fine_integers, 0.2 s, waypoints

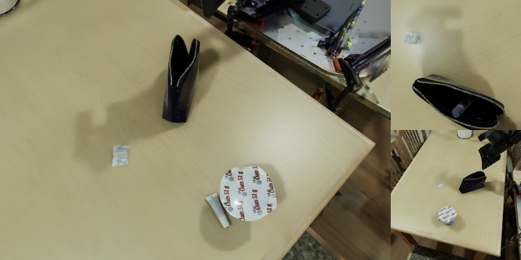R 378 29 225, 54 -18 -83, -47 -87 -12, 39. Camera 656 320 542, -28 -34 -90, -75 66 -2
37835,2921,22466,28679,-7803,9168,3942

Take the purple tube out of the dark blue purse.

37761,3650,20447,28022,-10722,7016,3926
